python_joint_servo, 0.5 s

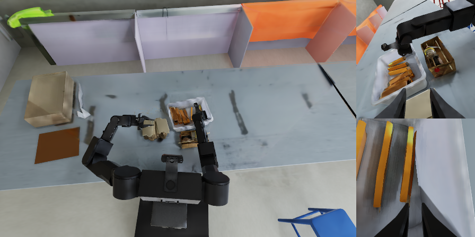R joints -35 2 14 -67 15 3 71, 607 -184 70, 55 -27 -79, 17 -89 43, 16. L joints 38 -46 -27 91 35 -68 -7, 424 159 252, 17 -94 -30, -92 -4 -39, 29. Camera -170 -38 1333, 51 3 -86, 6 -100 1
right.servo_j([-0.618, 0.028, 0.247, -1.172, 0.266, 0.055, 1.246])
right.gripper.move(0.016)
left.servo_j([0.657, -0.802, -0.475, 1.585, 0.609, -1.183, -0.117])
left.gripper.move(0.029)

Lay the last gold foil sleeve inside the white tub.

right.servo_j([-0.605, 0.028, 0.257, -1.205, 0.273, 0.045, 1.248])
right.gripper.move(0.017)
left.gripper.move(0.030)
